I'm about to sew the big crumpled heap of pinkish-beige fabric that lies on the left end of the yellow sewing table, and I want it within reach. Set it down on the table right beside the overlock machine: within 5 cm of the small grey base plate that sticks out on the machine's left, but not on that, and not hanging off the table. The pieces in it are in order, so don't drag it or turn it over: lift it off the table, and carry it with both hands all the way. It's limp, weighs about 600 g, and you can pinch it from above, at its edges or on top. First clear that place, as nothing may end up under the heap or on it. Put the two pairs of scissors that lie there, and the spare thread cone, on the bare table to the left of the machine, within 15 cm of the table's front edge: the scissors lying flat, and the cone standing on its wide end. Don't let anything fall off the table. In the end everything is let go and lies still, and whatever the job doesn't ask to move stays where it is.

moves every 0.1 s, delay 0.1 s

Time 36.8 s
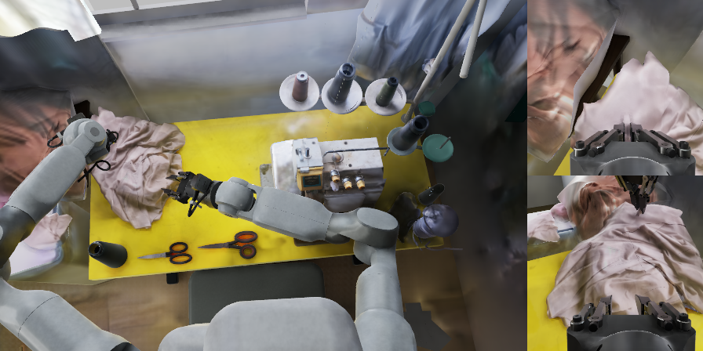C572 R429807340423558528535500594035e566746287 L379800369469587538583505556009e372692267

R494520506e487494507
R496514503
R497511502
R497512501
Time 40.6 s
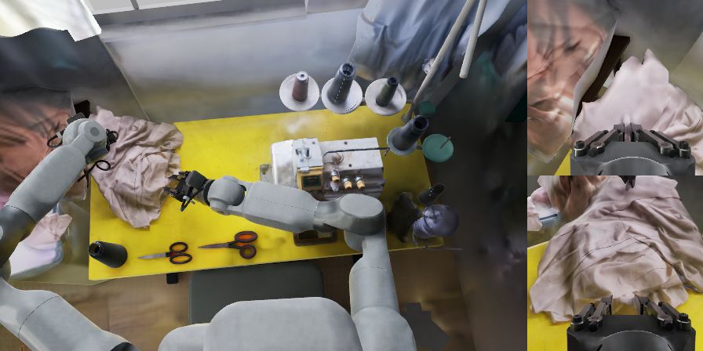C572 R427818343428564529541505591029e558739294 L379800369468587538583505556009e372692267

R505511499500500498476
R505510499500500498492e500498501
R504508498
R503507498
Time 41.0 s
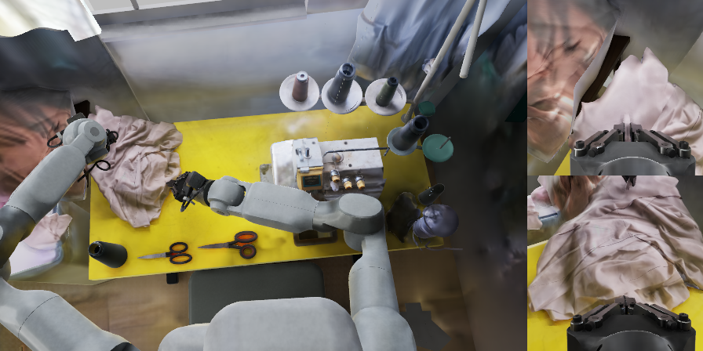C572 R427819343429564529541504591000e558739294 L379800369469587538583505556009e372692267

R503507498
R503507498
R503507498
R503507498
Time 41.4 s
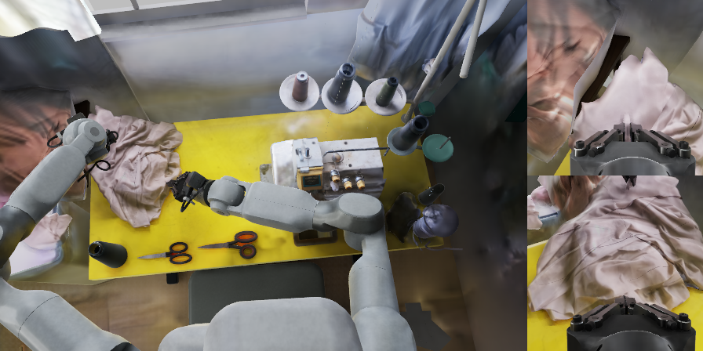C572 R427819343429564529541504591000e558738295 L379800369469587538583505556009e372692267

R503507498
R503507498
R503507498
R503507498
R503507498
R503507498
R503507498
R503507498
R503507498
R503507498
R503507498
R506498497501499498532
R509488497502498497532
R509487499506493496525
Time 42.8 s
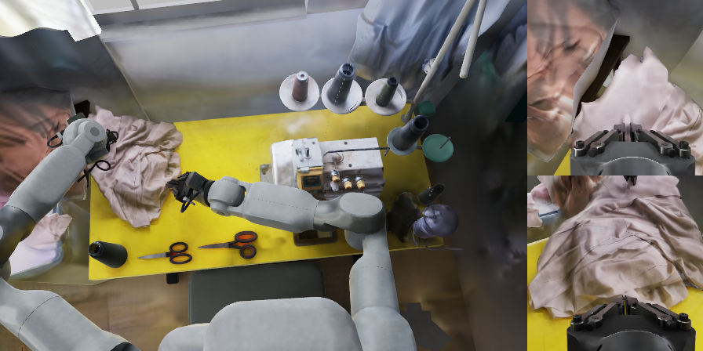C572 R428819343429564530541503591005e559738295 L379800369469587538583505556009e372692267

R504486503511488495508
R503487506517482492500e498465520
R504488506521478490500e494459522
R505489508523476488500
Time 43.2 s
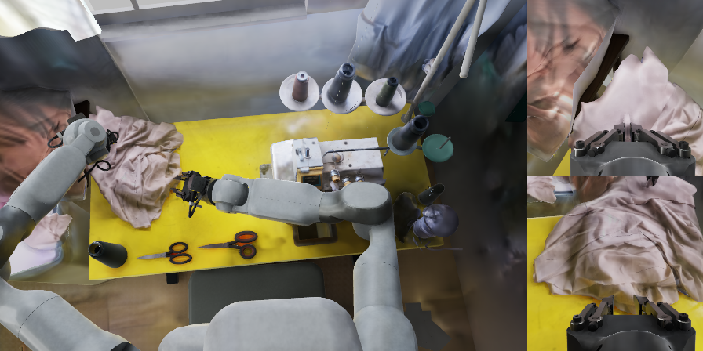C572 R434816344433569527521482596031e561728300 L379800369469587538583505556009e372692267

R503489505522475488500
R500490503517480491500
R499491502513485493500
R496493499507491497500
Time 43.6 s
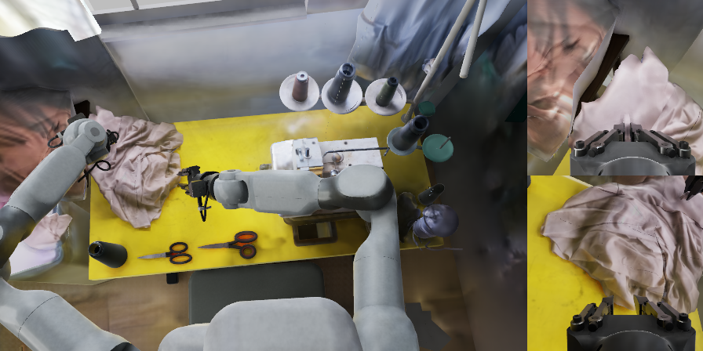C572 R437814348437573527488456589031e559715306 L379800369469587538583505556009e372692267

R493493497502496500500
R493494496
R492494496
R492495496
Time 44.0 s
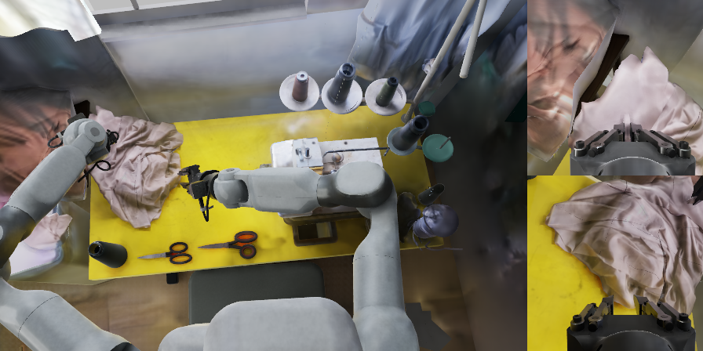C572 R438813348438573527483453587031e558713307 L379800369469587538583505556009e372692267

R492495496e500503499
R495496497
R497498498
hold
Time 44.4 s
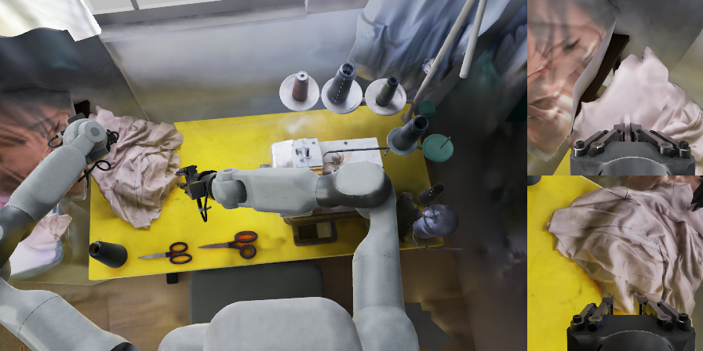C572 R436812347437573526482453587031e557713307 L379800369469587538583505556009e372692267

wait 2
R496509503501500502500
R491518506502500503500
R494521503
R496517499
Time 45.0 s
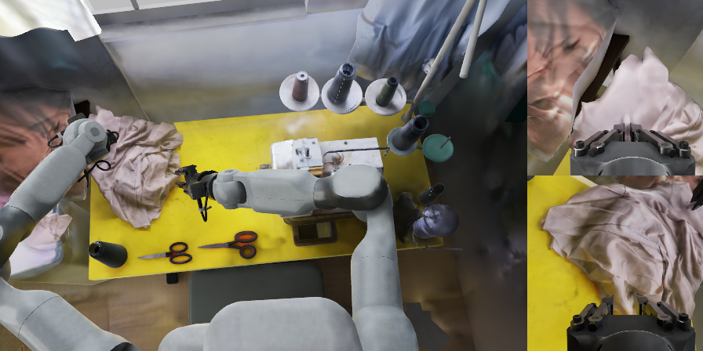C572 R434815349435570527484451586031e556716306 L379800369469587538583505556009e372692267

R497513500e498516494
R498513500e500517493
R499508499499500501469
R500503500500500501469
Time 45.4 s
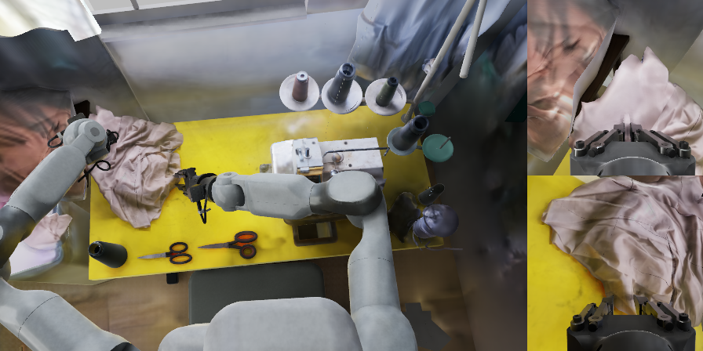C572 R433820349434570527483451586026e555722304 L379800369469587538583505556009e372692267

R501502499500500500479
R501503499500500499484
R502503499500500499484
R502503499500500499484
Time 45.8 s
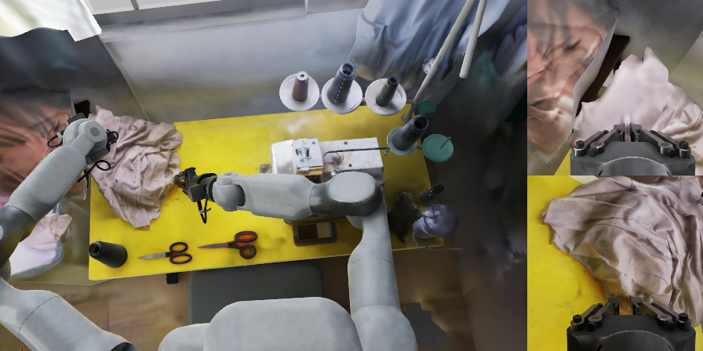C572 R432820349434570528484451585017e555722304 L379800369469587538583505556009e372692267

R501502499
R501502499
R501501499
R501499499
hold
Re503504498
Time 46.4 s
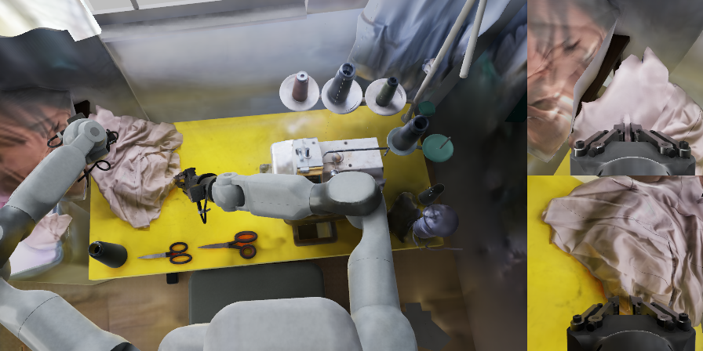C572 R433820349434570528483451585017e555722304 L379800369469587538583505556009e372692267

Re503504498
hold
hold
hold
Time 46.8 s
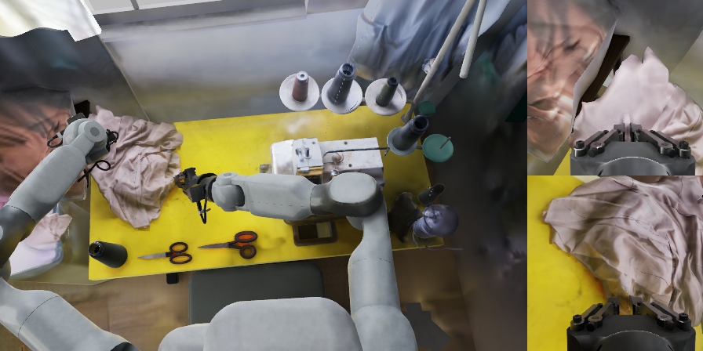C572 R433820349434570528483451585016e555723304 L379800369469587538583505556009e372692267

R501494500 L500495500
R500489500 L500490500
R499482501 L499483500
R498476502 L498478501
R498465502 L499469501
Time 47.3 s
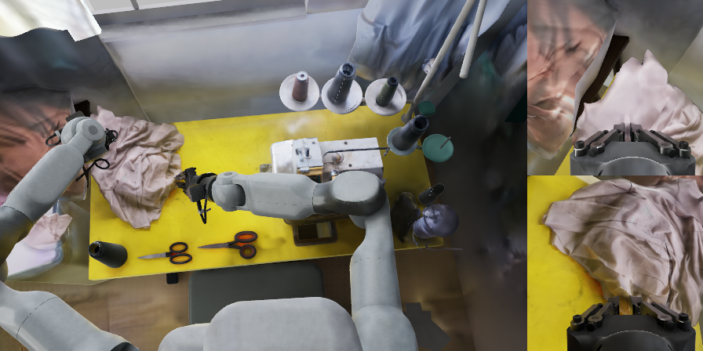C572 R434817348435571527483452586016e557721304 L380797368469587537583505556009e371690266

R497455504e512484505 L498460502
R496449506e512481505 L497455504
R497449507 L497455505
R497452506 L498458504
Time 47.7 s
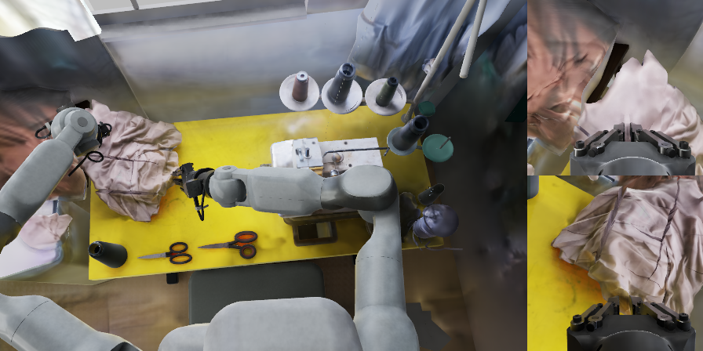C572 R434805347435572526483452586016e560716306 L380785368469588537583506555009e369686263

R495454505 L498460504
R495469505 L498475503
R495482505 L498489504
R497492503 L498497502
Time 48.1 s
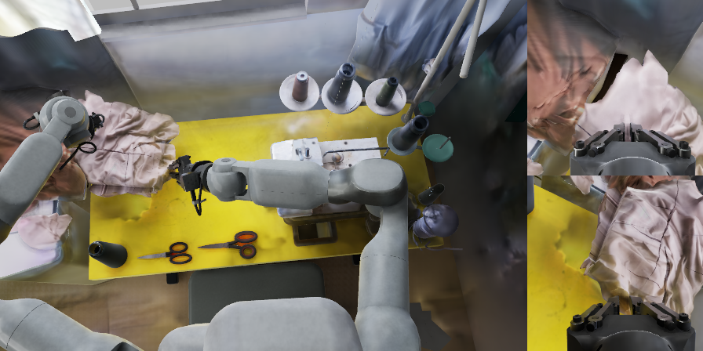C572 R434792348435571527483452586016e563710307 L380772368469587538583505556009e368682261

R497492503 L498497501
R497493503 L498497501
R498495503 L498497502
R498497503 L498497502
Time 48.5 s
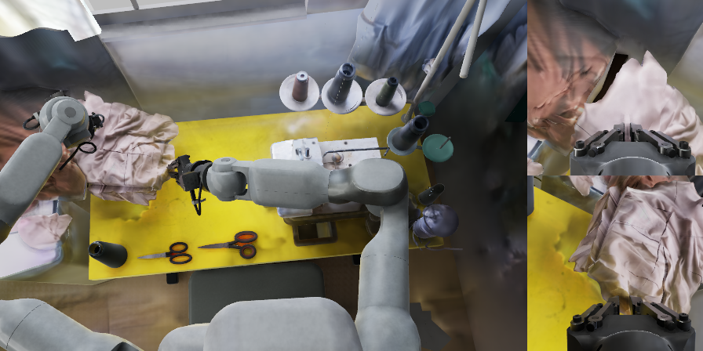C572 R433791348435571527483452586016e563709307 L380772368469587538583505556009e368682261

R499498502 L499498501
R500499502
hold
hold
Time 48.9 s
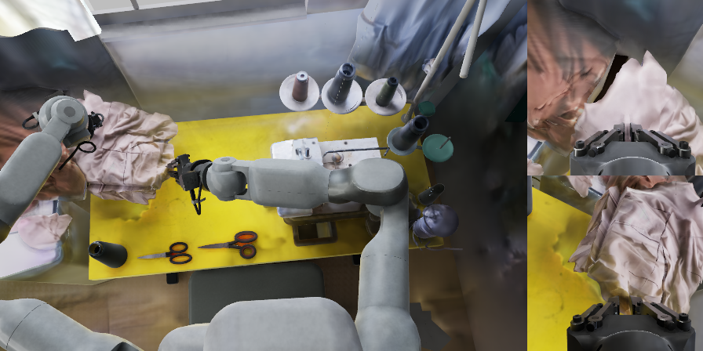C572 R433790348434570527483451586016e564710307 L379771369469587538583505556009e368682261

hold
R511500487499506504490 L518500501500507500491
R523500472499513508490 L537501501499515500491
R532505458496516510490 L555503499499520499491
R533505454495516511490e538533477 L560503498499521500491
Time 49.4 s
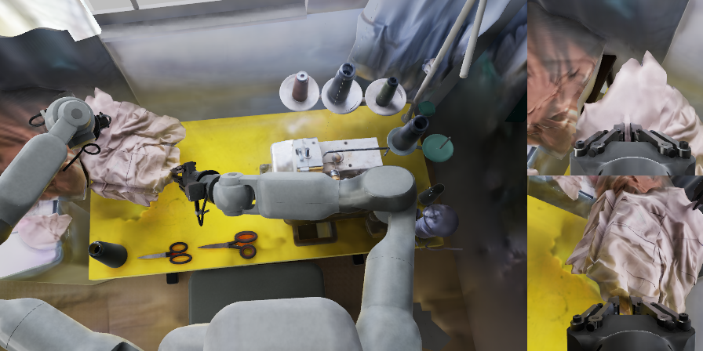C572 R437789345433566535494449586016e569714305 L385771369472587541587506548009e368682261

R530505453494516511490e531529477 L561503497499522500491
R528506453494515510490 L562502497499522500491e509487513
R524508452492515510490 L561502496499521500491e511483515
R521506453490515511490 L561501496500521500491
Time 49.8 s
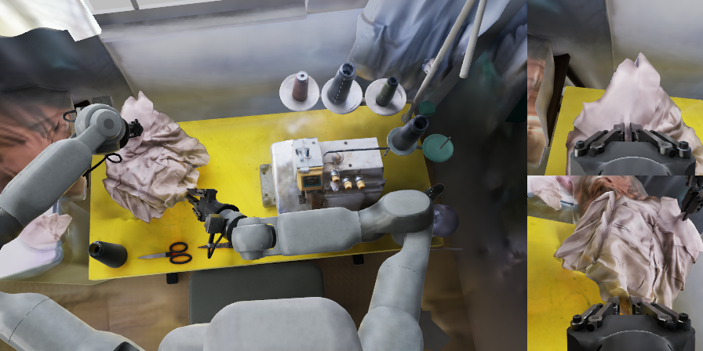C572 R451790328435556551528455585016e582729294 L412772368487587547599506516009e371679266

R516509455490514510490e507523480 L558505494500520500491
R514511459490514509490e500516487 L557509493499519500491
R507519469493510504490 L541517494499513500491e516487518
R501526477495507500490 L524524497500507499491e515487516
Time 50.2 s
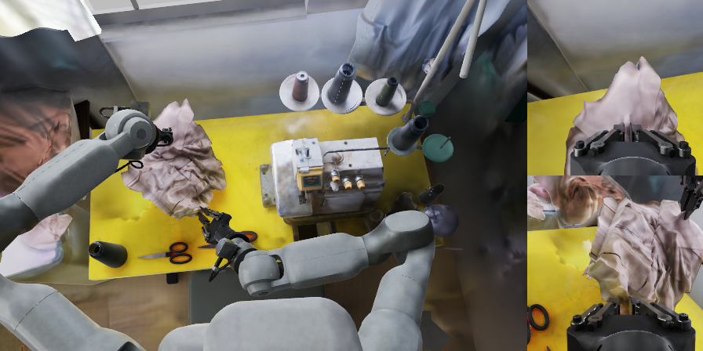C572 R459793315441553561552468579015e585739285 L434774366499587549599507489010e376677272

R498530485497505498490e480511501 L507529499500503500491
R498532489498504497490e478504507 L504531500
R501528496499503495490 L506529503
R504526499499503496490 L510527506e518500519
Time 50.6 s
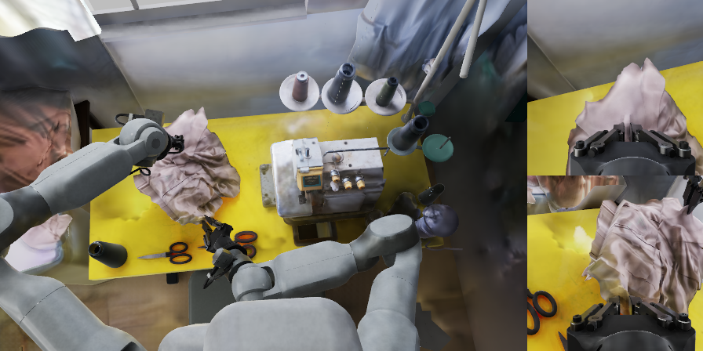C572 R461803312448556564559469575015e580744284 L438783366502587549599506485010e380676277

R504528499499503496490 L508528505e519499519
R503531497499504495490e482505502 L504529503
R500532494498504495490e477506503 L501533499
R498532493499504495490 L501535497
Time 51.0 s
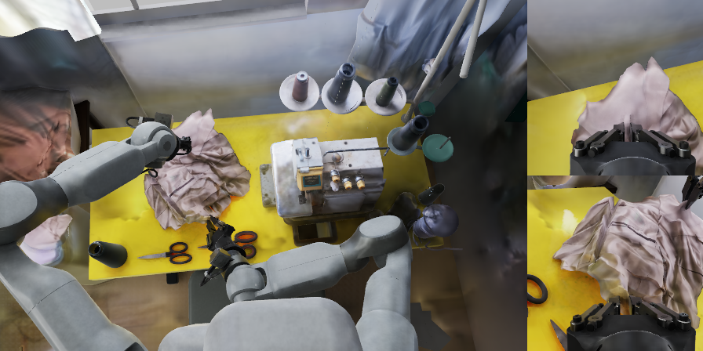C572 R463814314457560568562465570015e574747284 L441794369502587550599507485010e387678283

R497520494499502498490 L501522496
R499514491 L501511494e505500504
R501511491497499499490 L502506494e504497503
R501510491 L501505494
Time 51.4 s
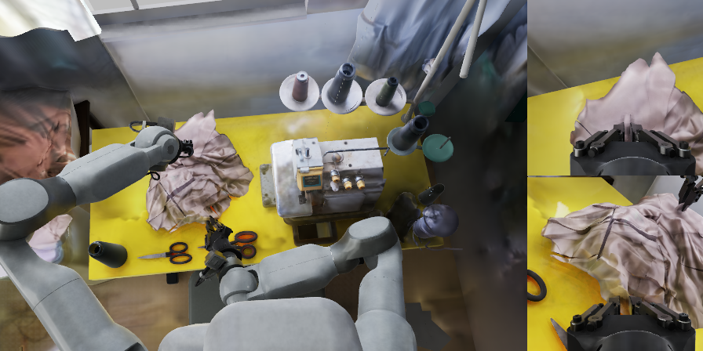C572 R462818314461560570564463567015e569749284 L441800370502586550599507485010e389680285

R501510491 L501506494
R501510491 L501506494
R501510491 L501505494
R501510491 L501505495
R501510491 L501504496
R501510491 L501503496
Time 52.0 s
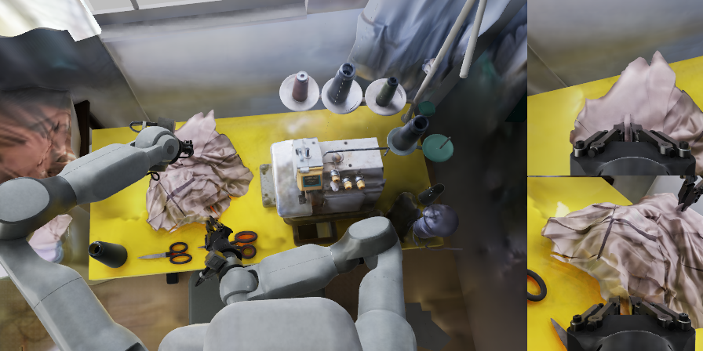C572 R462818314461560570564463567015e569749284 L441800369502587550599506485010e389680285

R501510491 L501503497
R501510491 L501503497
R501510491 L501502497
R501510491 L501502498
R501510491 L502502498
R501510491 L502501498
R501510491 L501501498
R501510491 L501501498
R501510491 L501501498
R501510491 L501501498
R501510491 L501501498
R501510491 L501501498
R501510491 L501501498
R501506493498499499520 L501501498499500500531
R501503495498499499520 L501501498499500500531
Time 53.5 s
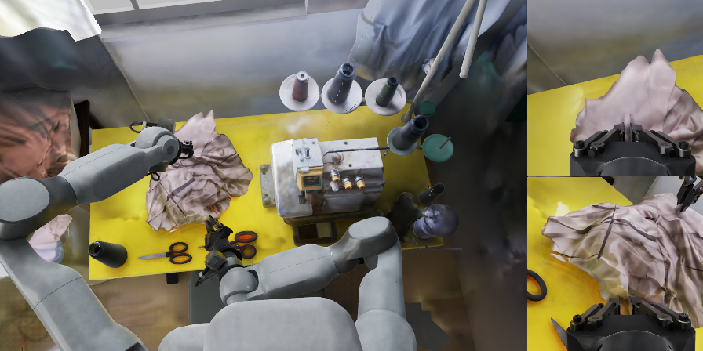C572 R462818314461560570564463568016e569749284 L441801369502587549599506485012e389680285

R501502496498499499516 L500500500500501501524
R500501497499499500505 L498499503501500501507
R499501497 L498497505
R499501497 L498497504
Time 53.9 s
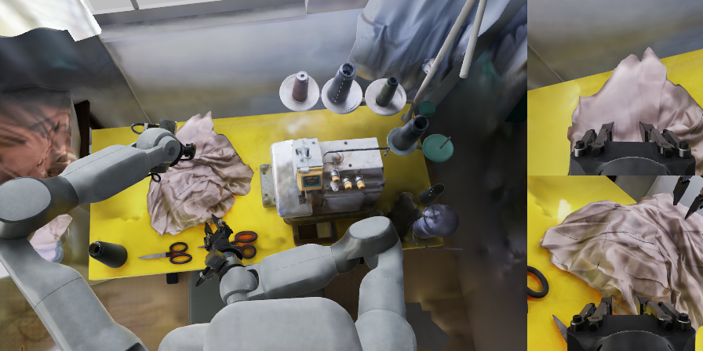C572 R463819314461561569563463568033e570748284 L442802367502588548599506484038e389680285

R501491494 L498486503
R502480491 L498475503
R503469490e501489510 L490465499
R503465489e500485513 L484460496e487469482
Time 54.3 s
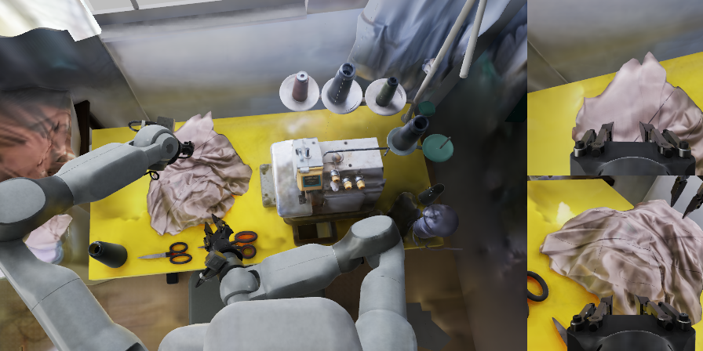C572 R463814313461561569563463568033e571748284 L441798367502588547599507484038e388678284

R501467491 L483465495e490470483
R501475491 L487473496
R501488494 L493486497
R500498495e497494506 L498494500
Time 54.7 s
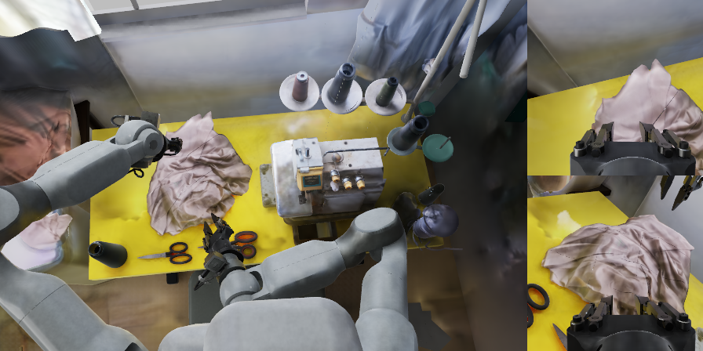C572 R464801311461561569563463568033e571743288 L435785365502588548599507484038e384668278

R500503496e496495505 L500498501
R499502495 L500498502
R499503494 L500498502
R499503494 L499498502
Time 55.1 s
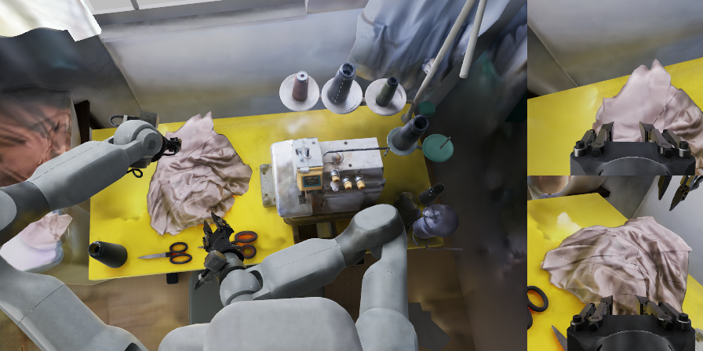C572 R465800311461561569563463568033e571741290 L435785364502588548599506484038e383668277

R499503495 L500498502
R499502497 L500498502
R500501498 L500498501
hold
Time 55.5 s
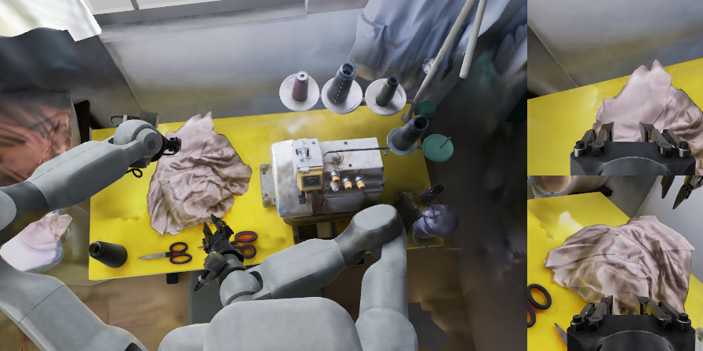C572 R464800310460561568563464569033e571742290 L435784364502588548599506484038e383668277

hold
hold
hold
hold
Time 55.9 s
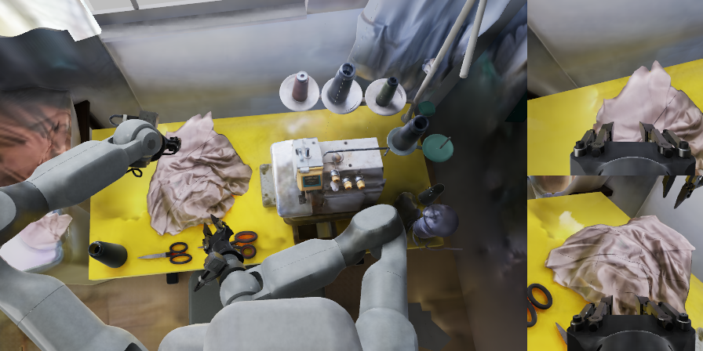C572 R464800310460561568563464569033e571742290 L435784365502588548599506484038e383667277

hold
hold
hold
hold
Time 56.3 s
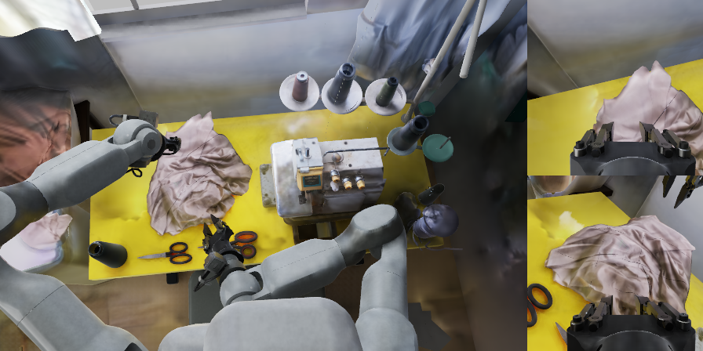C572 R464800310460561568563464569033e571742290 L435784365502588548599506485038e383667277

hold
hold
hold
hold
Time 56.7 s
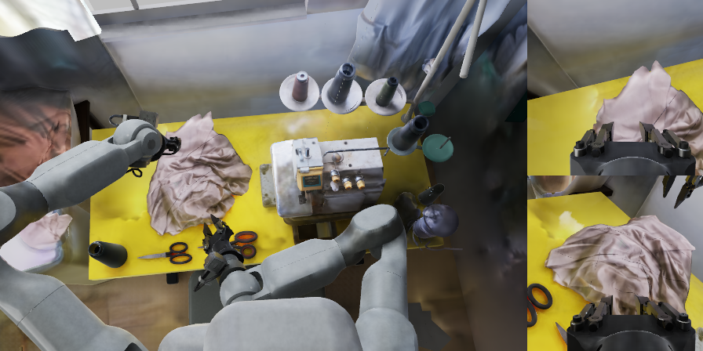C572 R464800310460561568563464569033e571742290 L435784365502588548599506485038e383667277

done
